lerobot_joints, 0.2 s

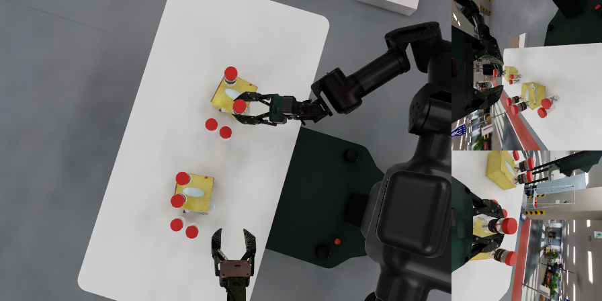R joints 2 -56 36 -127 -46 8 -38, 476 -178 165, 93 18 -31, 20 -98 4, 39. L joints -111 91 -113 -134 -121 -31 34, 374 176 266, 25 -68 -69, 95 30 4, 62. Camera 441 39 1372, 2 -6 -100, -95 -31 0
{"right_j1.pos": 1.8, "right_j2.pos": -56.1, "right_j3.pos": 35.5, "right_j4.pos": -126.5, "right_j5.pos": -46.4, "right_j6.pos": 7.6, "right_j7.pos": -38.2, "right_grip.pos": 41, "left_j1.pos": -110.8, "left_j2.pos": 90.8, "left_j3.pos": -112.7, "left_j4.pos": -134.1, "left_j5.pos": -120.6, "left_j6.pos": -31.5, "left_j7.pos": 34.0, "left_grip.pos": 65}

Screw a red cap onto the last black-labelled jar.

{"right_j1.pos": 2.5, "right_j2.pos": -55.8, "right_j3.pos": 34.5, "right_j4.pos": -123.0, "right_j5.pos": -48.0, "right_j6.pos": 4.3, "right_j7.pos": -34.9, "right_grip.pos": 24, "left_j1.pos": -111.2, "left_j2.pos": 91.6, "left_j3.pos": -112.3, "left_j4.pos": -134.1, "left_j5.pos": -120.9, "left_j6.pos": -31.8, "left_j7.pos": 34.4, "left_grip.pos": 66}
